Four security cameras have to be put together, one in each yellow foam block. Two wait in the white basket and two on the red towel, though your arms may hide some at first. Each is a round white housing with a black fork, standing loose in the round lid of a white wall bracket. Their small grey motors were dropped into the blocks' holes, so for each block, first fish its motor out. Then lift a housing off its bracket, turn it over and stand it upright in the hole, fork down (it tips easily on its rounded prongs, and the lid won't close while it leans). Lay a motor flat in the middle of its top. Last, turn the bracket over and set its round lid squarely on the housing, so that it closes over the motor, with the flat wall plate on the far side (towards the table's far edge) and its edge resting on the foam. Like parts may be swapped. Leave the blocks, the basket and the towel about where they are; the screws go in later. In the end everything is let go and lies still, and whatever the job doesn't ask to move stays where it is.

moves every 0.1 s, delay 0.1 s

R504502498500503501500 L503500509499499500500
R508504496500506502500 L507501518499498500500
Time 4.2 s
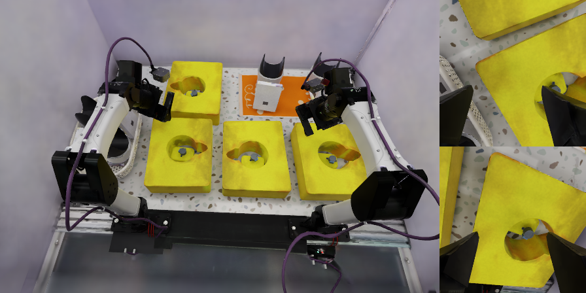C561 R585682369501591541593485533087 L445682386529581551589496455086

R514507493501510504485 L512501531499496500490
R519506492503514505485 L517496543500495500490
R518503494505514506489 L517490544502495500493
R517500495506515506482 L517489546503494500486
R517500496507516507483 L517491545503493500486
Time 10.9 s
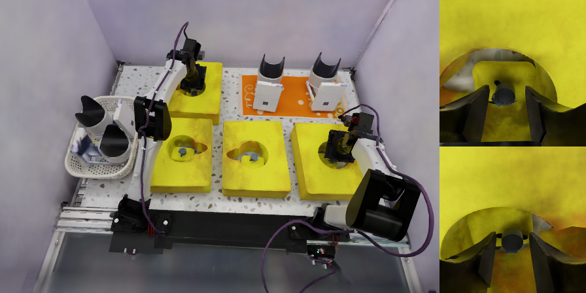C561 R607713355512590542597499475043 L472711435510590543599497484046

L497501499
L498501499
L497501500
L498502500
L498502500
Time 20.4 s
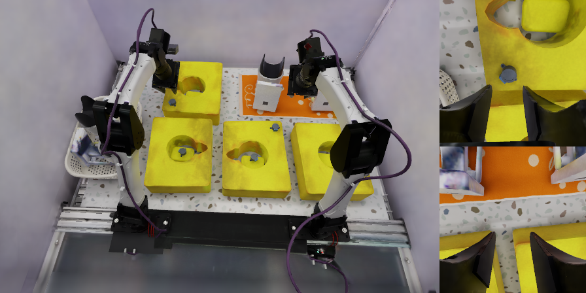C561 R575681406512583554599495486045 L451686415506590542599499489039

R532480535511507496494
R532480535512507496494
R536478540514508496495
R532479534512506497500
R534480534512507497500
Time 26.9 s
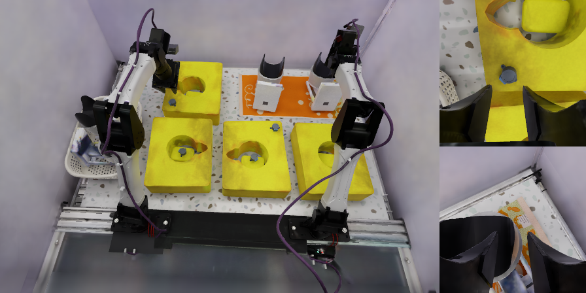C561 R623684449547550573586494449039 L451686415506590542599499489039

R498500501
R497501501
R497501501
R497501501
R497501501
R498501501
R498501500
hold
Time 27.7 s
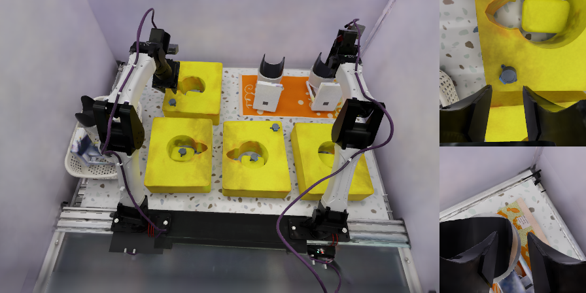C561 R623684449547549573586494449039 L451686415506590542599499489039

hold
hold
R499500500500500500462 L503499500500500498500
R500500500500500500462 L506498500500499497500
R500500500500500500476 L510495500501498494500
R500500500500500500492 L515493500501497490500
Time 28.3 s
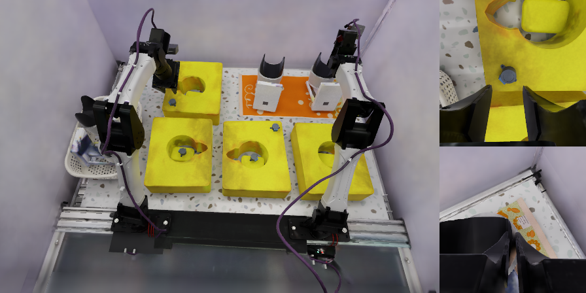C561 R623684449547549573586495449010 L451686415506590542599498490039

R500500500500500500492 L521490500502496486500
R500500500500500500492 L526487500503495483500
R500493499 L530484501503494481500
R500486499502500500492 L532484500503493480500
R499475497504500499492 L534485500502493479500
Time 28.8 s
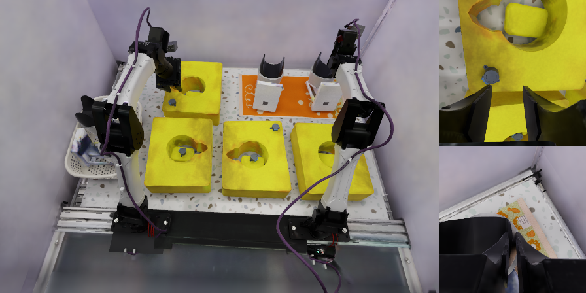C561 R623684449547549573586495449010 L457684415516588544599484496039

R499464496506500499492 L534487501501494478500
R499450494509500499492 L535487501501494478495
R500436491511500499492 L535487501501495478495
R500433491512500499492 L529489499501497483500
R491425484515501503492 L530486500501497483500
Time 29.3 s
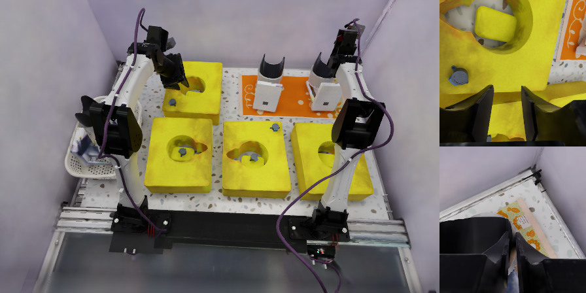C561 R623683449547549573586495449010 L465680416531583547592462507035

R491429486515501503492 L524489500501499488500
R485429480516501508492 L527488500501499486500
R486438482515501508492 L524491499500500488500
R476448476514501515492 L528489499500499485500
R468453472515502519492 L531486499500498483500
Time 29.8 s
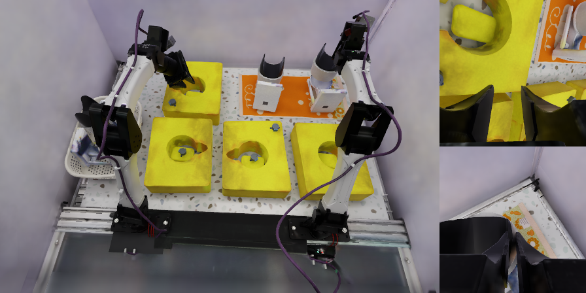C561 R621670444546545577585502448010 L471678417539578549586450512035

R469459475513501518492 L528487499501499485500
R464458473514501521492 L530485499501499484495
R463457473516502523492 L531482500501499483495
R470463476514502520492 L528484500501499485500
R467463475514502521492 L530483500500499484500
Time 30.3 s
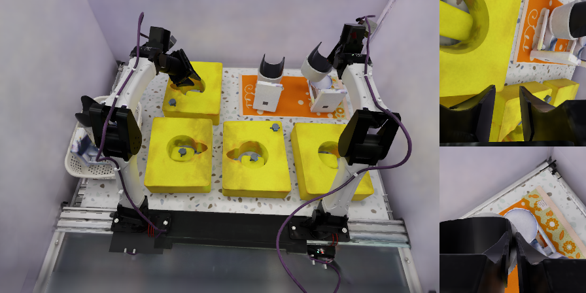C561 R610666436538548579582522447010 L478675417548572551576437517031

R464462475515502523492 L531482500500499482500
R469467478513502520492 L527484499500500485500
R465466478514502522492 L528483499500500484500
R461466479515503524492 L529481500500499483500
R467471480514503521492 L527483499500500485500
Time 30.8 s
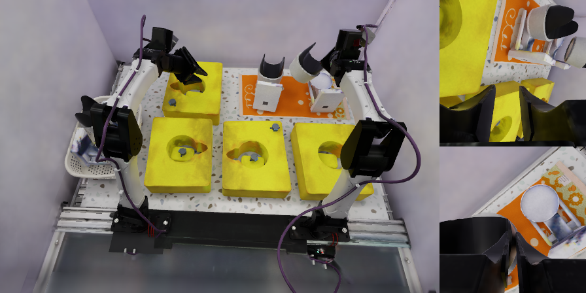C561 R599664429530550581574542447010 L485671419557564552564426522031

R463472480514503523492 L529481499500500484495
R461470483515503525492 L530479500500500482495
R468470486515503522492 L526482499501500484500
R464472485515503523492 L527481499500500484500
R461473485515503525492 L528478500500500483500
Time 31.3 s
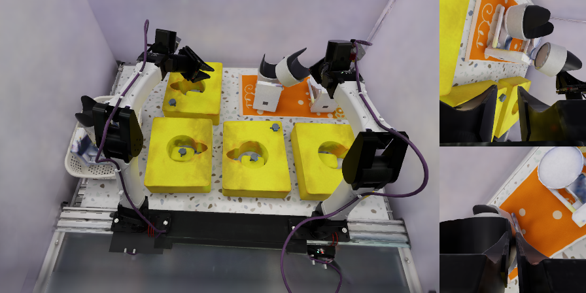C561 R586666421521552583562559447010 L492668420564556553549417527026

R466474487514503522492 L526478500501501485500
R463474486514503524492 L527478499501501484500
R461478485513503526492 L528479499500501483500
R466481486512502523492 L525482498500501485500
R463482485511502525492 L526479499500501484500
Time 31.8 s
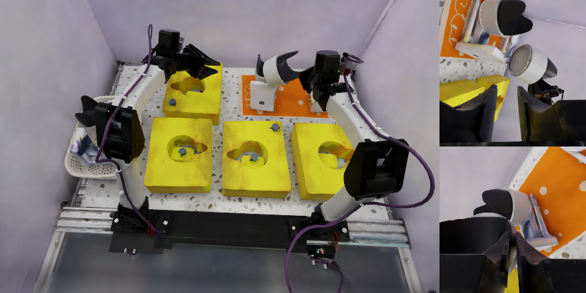C561 R573667417513549586545574451010 L499662421570546555534411531026

R461485484511502526492 L527478499500501483500
R466485485510501523492 L523481499500501485500
R465486483509501523492 L523483498500502485500
R467486484508501523492 L522485498499502486500
R469485485508501523492 L521486498499502487500
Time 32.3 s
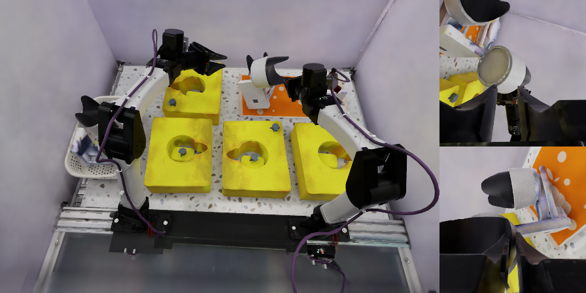C561 R560670412504546588527585454010 L505657422575535556518408534026

R478480489508501518492 L517491497500502491500
R482474492510502517492 L516495497500503492500
R485469494511502516492 L515498497500503493500
R485469493511502516492 L515498497500503494500
R486470494511502515492 L515499497500503495500
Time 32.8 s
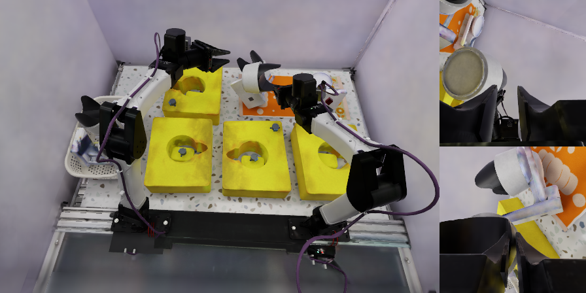C561 R552675408498547588515587453010 L508652423577527557507407535026

R489470495511503514492 L514502497499503496500
R491471496510503513492 L513503497499503496500
R492471496510503513492 L513504498499503496500
R493470496510503512492 L513505498499503496500
R494471496510503512492 L513506498499503496500
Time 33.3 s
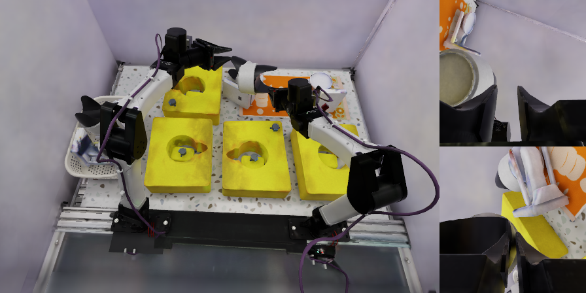C561 R547675406494546589508589455010 L510649423578524558502406535026

R496470497510503510492 L512508497499503497500
R498469498510503509492 L511510497499503499500
R500469499509503507492 L511511497499503500500
R501469499509503507492 L510511497500503500500
R501470499509503506492 L510511497500503500500
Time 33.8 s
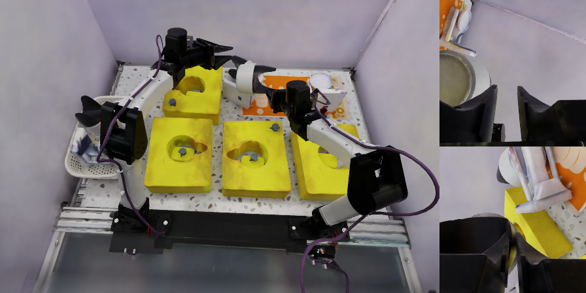C561 R546675405492545589504589455010 L510648423579522558500407536026

R501470499509503506492 L510511497500503500500
R501473500508502505492 L509510498499503500500
R501481501506502504492 L506508499
R501493502503501502492 L503508501
R501503501 L500506502
